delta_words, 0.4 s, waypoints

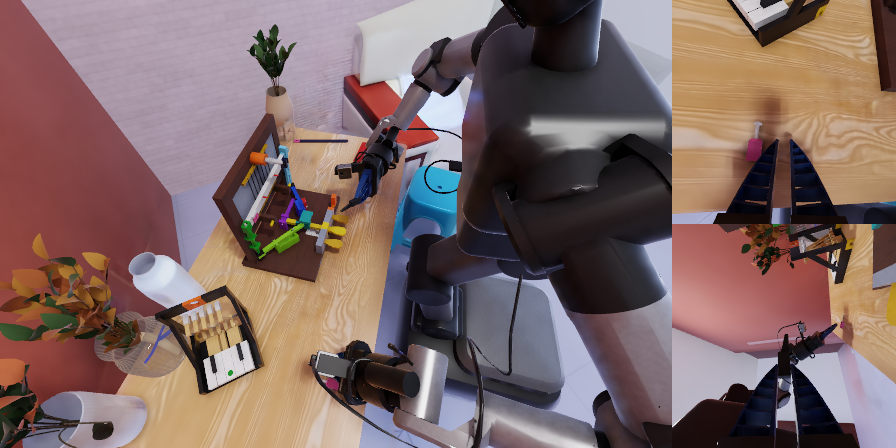R 58 588 485, -38 -16 -91, 10 97 -21, 15. L -9 744 99, -51 82 26, 20 -18 96, 14. Camera 796, -1 83 56, 100 1 0

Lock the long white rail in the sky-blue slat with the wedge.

R right 0 close 15 L right 24 near 48 tipnear 10 cw 4 tipleft 4 close 1
